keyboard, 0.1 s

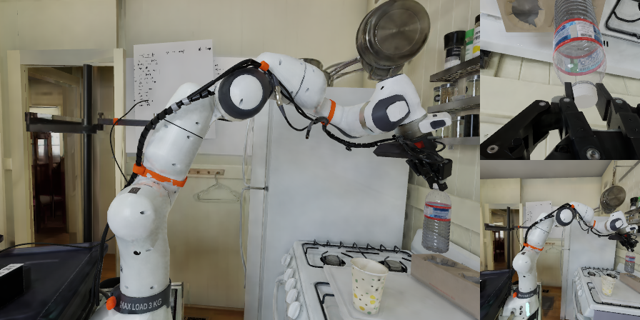R 582 100 733, 51 86 5, -10 0 99, 27. Camera 476, 0 7 100, 100 -4 0

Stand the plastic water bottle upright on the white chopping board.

> a8 f14 s4 x27
